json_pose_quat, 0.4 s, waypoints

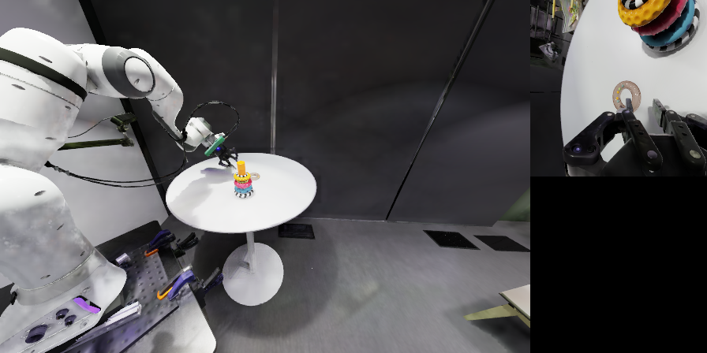R 656 241 104, 43 -55 -72, -69 31 -65, 30. Camera 192 -485 498, 61 63 -49, 72 -70 -1
{"arm": {"position": [0.656, 0.241, 0.104], "rotation": [0.057, -0.452, 0.808, -0.373], "gripper": 0.030}}

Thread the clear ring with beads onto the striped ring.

{"arm": {"position": [0.697, 0.252, 0.075], "rotation": [0.115, -0.326, 0.885, -0.312]}}
